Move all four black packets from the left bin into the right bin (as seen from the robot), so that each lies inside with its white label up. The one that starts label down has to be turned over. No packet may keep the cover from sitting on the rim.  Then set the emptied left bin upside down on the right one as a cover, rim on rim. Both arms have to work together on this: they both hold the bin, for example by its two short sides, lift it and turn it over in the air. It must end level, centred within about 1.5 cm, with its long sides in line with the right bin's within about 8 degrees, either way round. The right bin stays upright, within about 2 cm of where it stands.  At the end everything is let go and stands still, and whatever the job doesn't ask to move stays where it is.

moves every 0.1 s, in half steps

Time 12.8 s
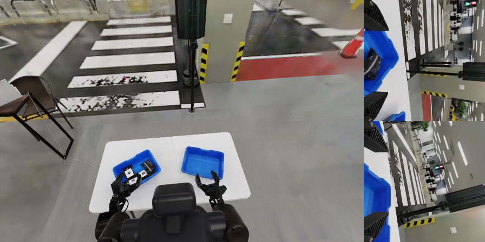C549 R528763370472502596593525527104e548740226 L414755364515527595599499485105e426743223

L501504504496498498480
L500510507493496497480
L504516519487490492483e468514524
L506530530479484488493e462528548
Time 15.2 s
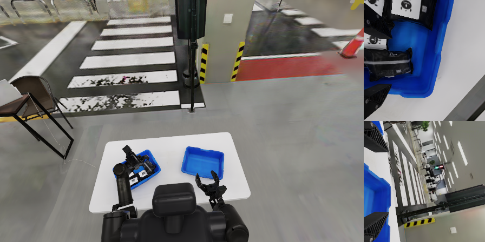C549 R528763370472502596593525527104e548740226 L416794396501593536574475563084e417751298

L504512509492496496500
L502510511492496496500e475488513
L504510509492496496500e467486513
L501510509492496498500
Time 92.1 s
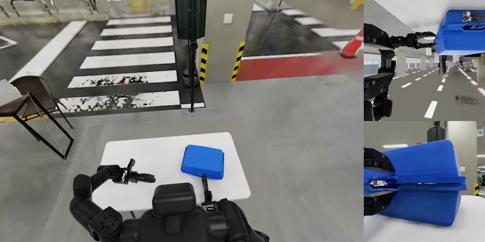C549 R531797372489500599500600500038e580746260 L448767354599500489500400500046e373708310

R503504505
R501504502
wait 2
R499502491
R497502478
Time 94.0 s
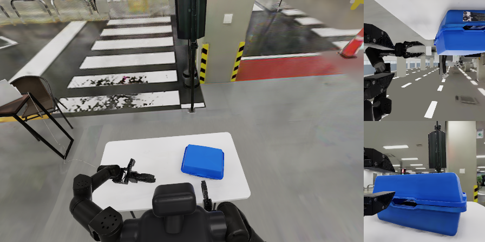C549 R528784355490500599500600500038e584739248 L448767354599500489500400500046e373708310

hold
hold
hold
hold
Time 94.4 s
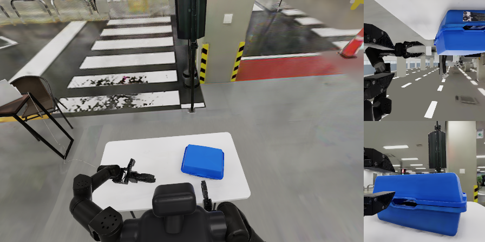C549 R528784355489500599500600500038e584739248 L448767354599500489500400500046e373708310

hold
hold
hold
hold
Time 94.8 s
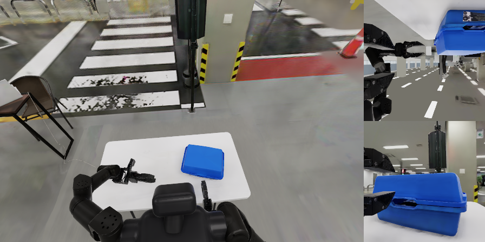C549 R528784355489500599500600500038e584739248 L448767354599500489500400500046e373708310

hold
hold
hold
hold
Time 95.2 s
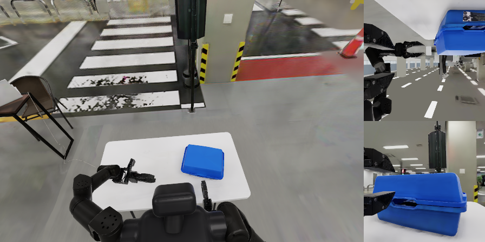C549 R528784355489500599500600500038e584739248 L448767354599500489500400500046e373708310

done
